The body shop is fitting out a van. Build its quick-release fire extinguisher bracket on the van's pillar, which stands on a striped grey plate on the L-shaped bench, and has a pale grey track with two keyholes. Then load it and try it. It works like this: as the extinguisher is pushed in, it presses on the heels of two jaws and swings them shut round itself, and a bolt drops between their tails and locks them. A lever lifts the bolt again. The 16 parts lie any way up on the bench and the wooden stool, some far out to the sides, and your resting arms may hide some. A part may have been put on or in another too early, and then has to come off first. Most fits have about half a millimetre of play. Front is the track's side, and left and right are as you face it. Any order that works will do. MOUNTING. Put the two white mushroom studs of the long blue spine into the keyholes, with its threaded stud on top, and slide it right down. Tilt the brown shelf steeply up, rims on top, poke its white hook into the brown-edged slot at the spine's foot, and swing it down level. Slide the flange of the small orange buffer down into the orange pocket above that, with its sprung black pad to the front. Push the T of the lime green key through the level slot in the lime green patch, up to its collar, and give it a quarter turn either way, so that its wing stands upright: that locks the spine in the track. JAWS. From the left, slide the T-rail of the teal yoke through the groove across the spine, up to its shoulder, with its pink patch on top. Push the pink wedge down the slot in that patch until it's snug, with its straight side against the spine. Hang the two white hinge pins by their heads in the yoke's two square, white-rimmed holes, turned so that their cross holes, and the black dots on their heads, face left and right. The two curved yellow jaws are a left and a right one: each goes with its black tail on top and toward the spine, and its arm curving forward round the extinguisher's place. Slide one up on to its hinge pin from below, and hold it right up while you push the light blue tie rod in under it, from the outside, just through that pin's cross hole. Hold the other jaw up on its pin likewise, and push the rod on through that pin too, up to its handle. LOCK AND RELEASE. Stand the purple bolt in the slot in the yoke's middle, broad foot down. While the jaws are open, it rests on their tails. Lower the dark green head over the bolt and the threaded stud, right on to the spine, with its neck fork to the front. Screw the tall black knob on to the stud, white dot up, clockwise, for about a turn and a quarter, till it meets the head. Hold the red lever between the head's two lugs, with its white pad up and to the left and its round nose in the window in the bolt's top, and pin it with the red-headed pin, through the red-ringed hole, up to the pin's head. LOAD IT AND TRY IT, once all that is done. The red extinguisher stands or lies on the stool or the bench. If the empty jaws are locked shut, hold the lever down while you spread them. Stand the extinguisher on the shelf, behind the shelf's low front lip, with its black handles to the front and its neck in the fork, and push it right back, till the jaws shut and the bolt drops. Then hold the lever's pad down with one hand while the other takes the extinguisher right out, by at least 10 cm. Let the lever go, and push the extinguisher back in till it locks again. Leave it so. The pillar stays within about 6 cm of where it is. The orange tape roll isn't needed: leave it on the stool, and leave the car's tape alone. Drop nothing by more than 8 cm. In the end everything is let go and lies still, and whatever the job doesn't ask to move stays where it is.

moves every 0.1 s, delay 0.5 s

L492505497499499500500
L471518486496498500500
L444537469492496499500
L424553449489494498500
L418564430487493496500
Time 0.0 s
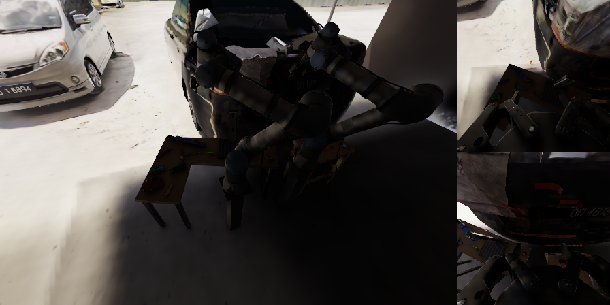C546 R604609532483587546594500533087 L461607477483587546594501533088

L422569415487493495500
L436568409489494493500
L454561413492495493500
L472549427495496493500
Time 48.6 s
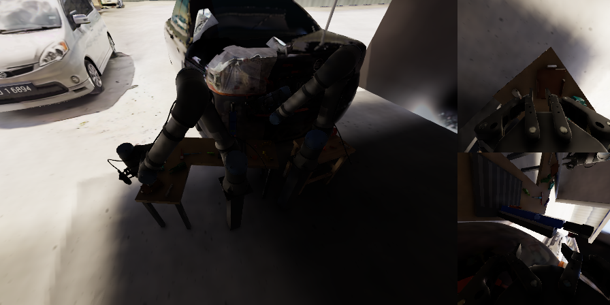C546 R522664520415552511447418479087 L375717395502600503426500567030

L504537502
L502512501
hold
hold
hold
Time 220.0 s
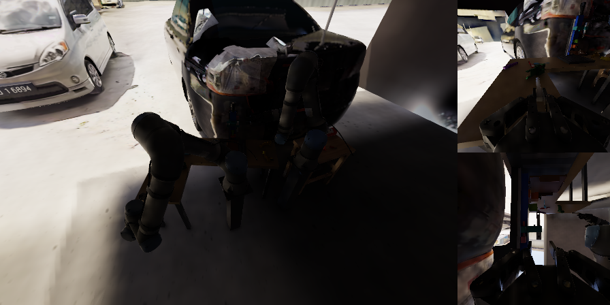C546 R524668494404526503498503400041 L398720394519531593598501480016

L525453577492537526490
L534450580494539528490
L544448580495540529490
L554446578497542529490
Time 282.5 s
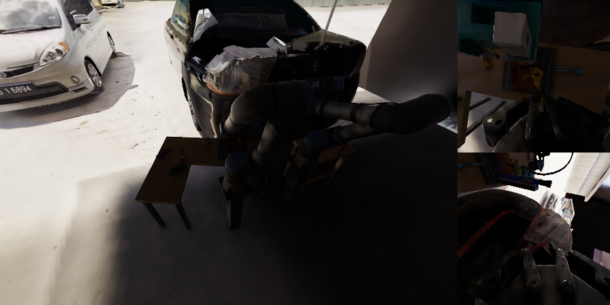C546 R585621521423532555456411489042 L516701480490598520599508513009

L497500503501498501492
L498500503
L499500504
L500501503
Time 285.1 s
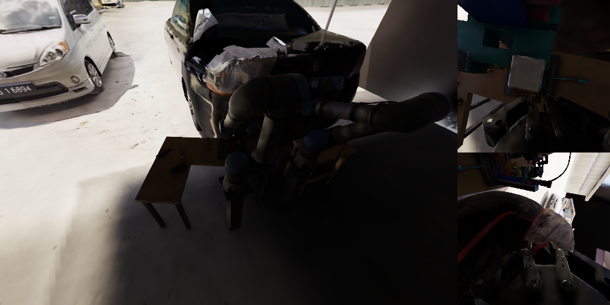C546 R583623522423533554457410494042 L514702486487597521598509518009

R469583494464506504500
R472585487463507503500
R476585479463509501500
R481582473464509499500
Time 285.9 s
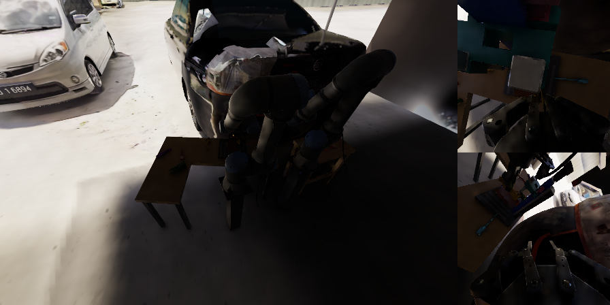C546 R563671524422556529471427562042 L514702486487597521598509518009

R501541473480508496500
R502530478485506496500
R502518487491504498500
R501508494496501499500
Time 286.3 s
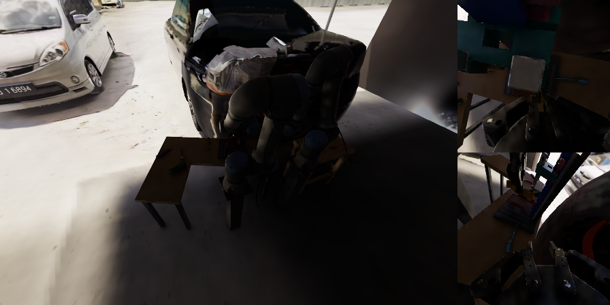C546 R559699513427567512479461590042 L514702486487597521598509518009

R500502498
hold
hold
hold
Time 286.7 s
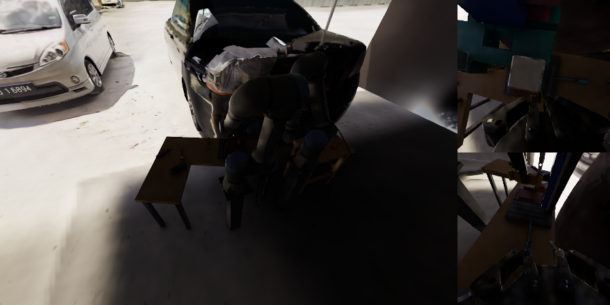C546 R559713504431572502486485598042 L514702486487597521598509518009

hold
R500508495496502499500
R501523486489505497500
R502529481486506496500
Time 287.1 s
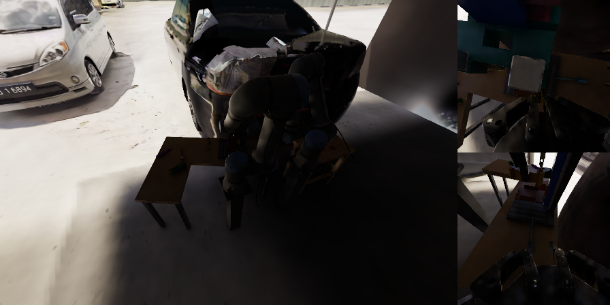C546 R559714503431573500487487598042 L514702486487597521598509518009

R502519487491503498500
R501506495
hold
hold
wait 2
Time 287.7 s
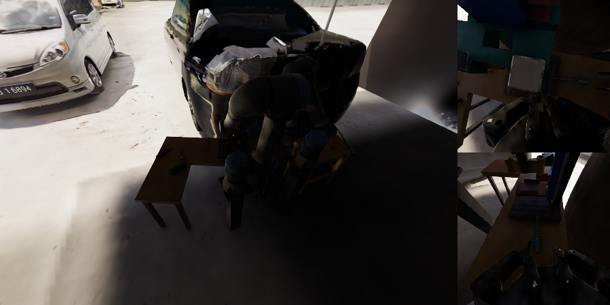C546 R559721498434575495492499600042 L514702486487597521598509518009

R497507501
R492524501501501500500
R489539500
R493538498
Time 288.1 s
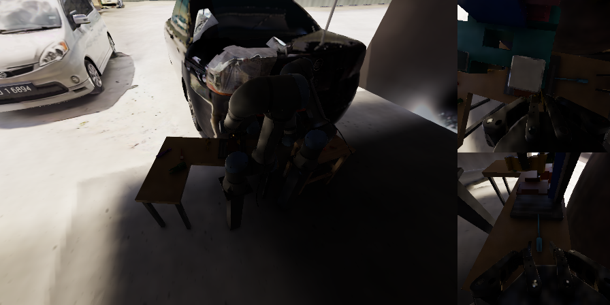C546 R559722498433574494492500600042 L514702486487597521598509518009

R497521499
R500506500
hold
hold
hold
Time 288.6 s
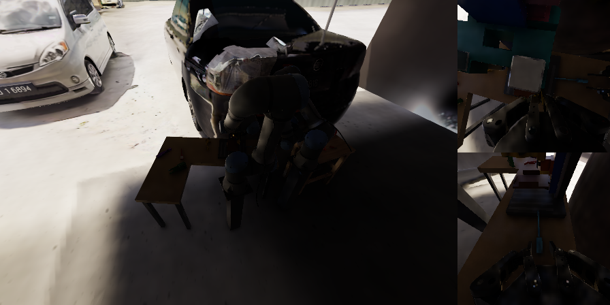C546 R557731498433574496493499600042 L514702486487597521598509518009

R500500500500500500460
R500500500500500500460
R500500500500500500460
R500500500500500500474
R500500500500500500484
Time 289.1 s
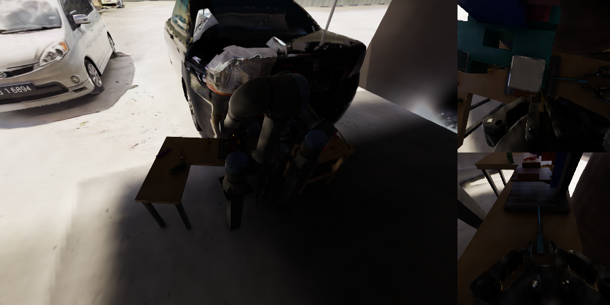C546 R557734498433574496493499600042 L514702486487597521598509518009

R500500500500500500485
R500500500500500500485
hold
hold
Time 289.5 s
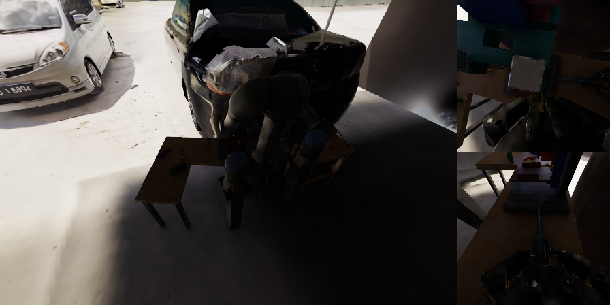C546 R557734498433574496493499600015 L514702486487597521598509518009

hold
hold
R499488500
R499476500
R499466500
R500467500
R500479500
R500491500
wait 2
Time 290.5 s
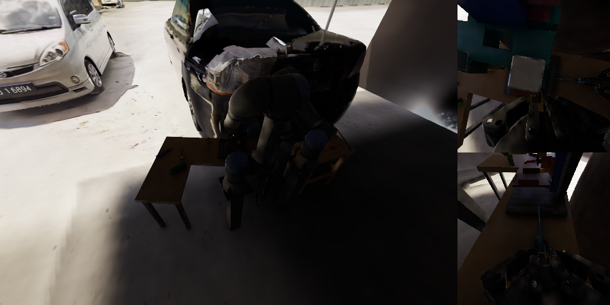C546 R556729498433574496493499600015 L514702486487597521598509518009

hold
hold
R499499501499501499490
R497496503498502499490
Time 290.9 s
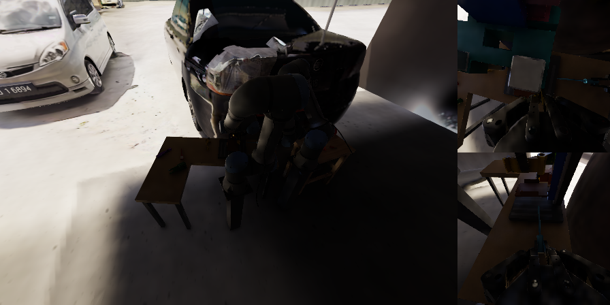C546 R556722498433574496493499600015 L514702486487597521598509518009

R494493505497502498490
R493490507497502498490
R492487507496502497490
R492484508496503497490
R492481507495503496490
R494478506495503496490
R495475505495503496490
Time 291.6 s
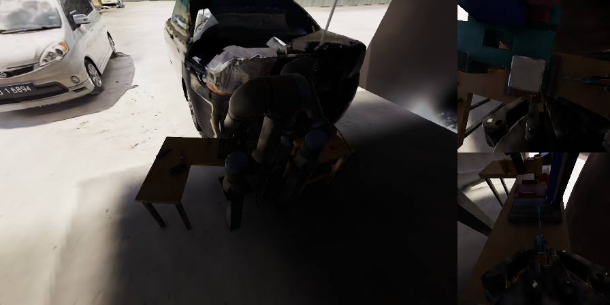C546 R555721499435576495495502600015 L514702486487597521598509518009

R497474504495503496490
R498473502495503496490
R500473500495503497490
R502473499496503497490
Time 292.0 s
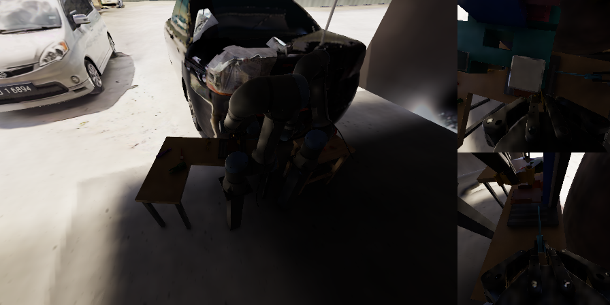C546 R552714501439579492499509600015 L514702486487597521598509518009

R503476498496502497490
R503479497497502497490
R503484497498502498490
R502490498
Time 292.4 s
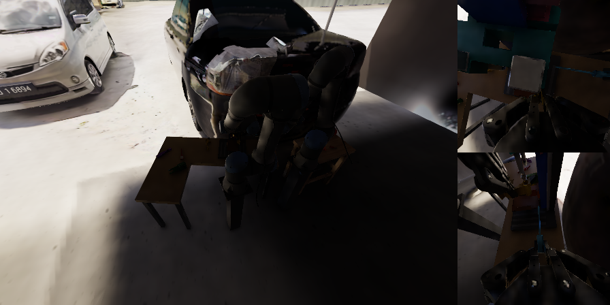C546 R552705502442581489503516599015 L514702486487597521598509518009

R500495500
hold
hold
hold
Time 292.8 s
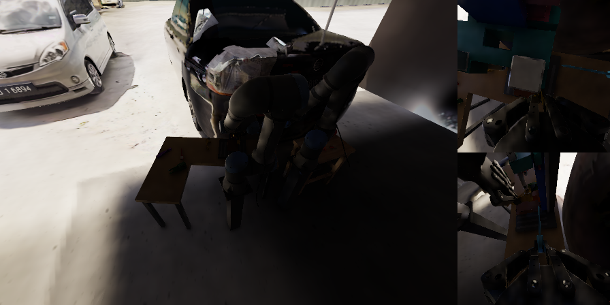C546 R553698501445582487506519598015 L514702486487597521598509518009

hold
R491494494497499502490
R476484482493496505490
R470480477491495507490
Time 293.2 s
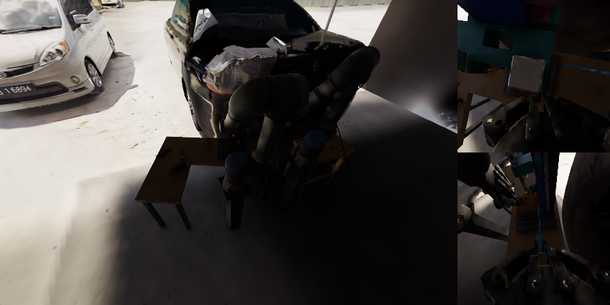C546 R553696501445583487507520598015 L514702486487597521598509518009

R481487484494497504490
R495496495
hold
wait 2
L500499500
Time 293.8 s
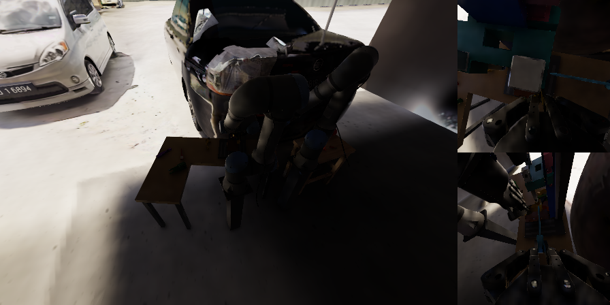C546 R546691496441578479502527596015 L514702486487597521598509518009

L501497500501500499492
L501497500
L500497500
hold
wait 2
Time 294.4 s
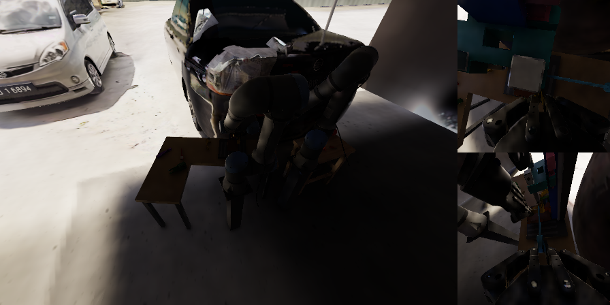C546 R545691495441578478502528596015 L514702486487597521598509518009

hold
hold
L500498500
hold
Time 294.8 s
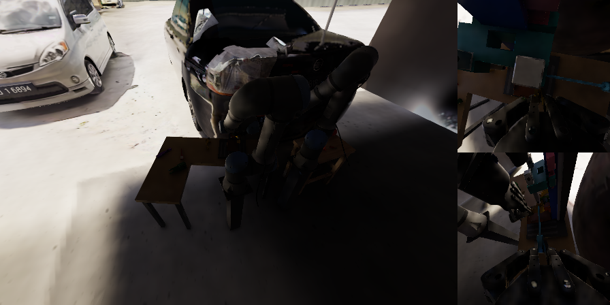C546 R545691495441578478502528596015 L514701486488597522598508518009

L500497500
L500497500
L500498500
L500498501
L500498501
L500498501
L500497501
